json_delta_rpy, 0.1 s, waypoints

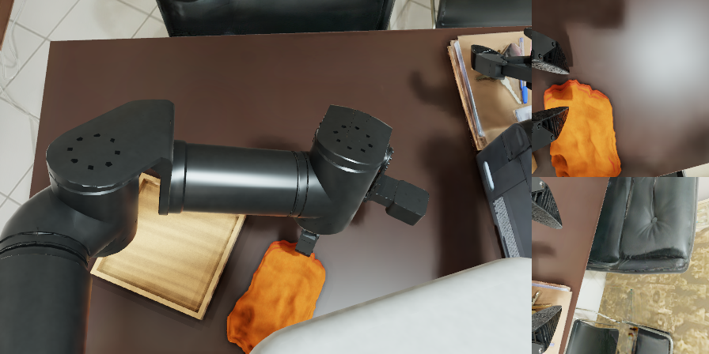R 595 -327 196, 77 24 -59, 30 -96 0, 92. L 307 -15 41, -31 15 -94, -84 42 34, 41. Camera 146 64 831, 33 -1 -94, -4 -100 0

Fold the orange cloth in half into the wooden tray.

{"left": {"position": {"x": -2.9, "y": -0.7, "z": -8.5}, "rotation": {"roll": -0.4, "pitch": 0.0, "yaw": -0.1}, "grip": 0.44}}
